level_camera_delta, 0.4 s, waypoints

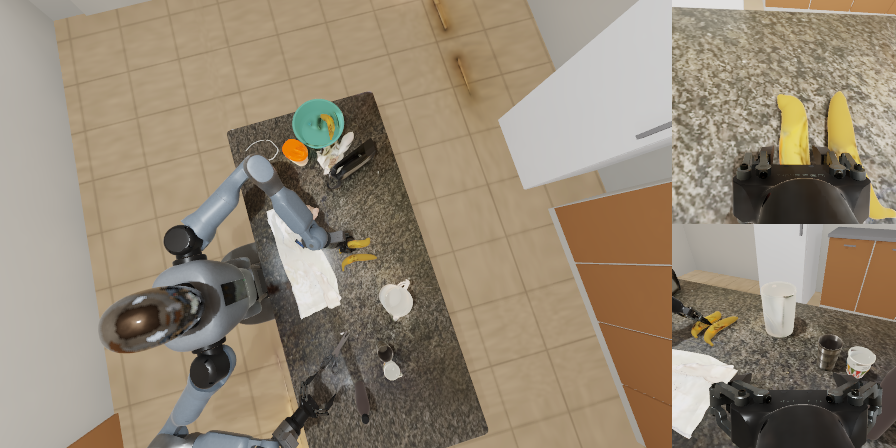R -37 1082 -481, 63 57 53, 64 0 -77, 103. L 87 1310 63, 58 81 -4, 12 -14 -98, 51. Camera 1329, 0 99 13, 100 0 0

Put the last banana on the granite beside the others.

L500464500500500500501
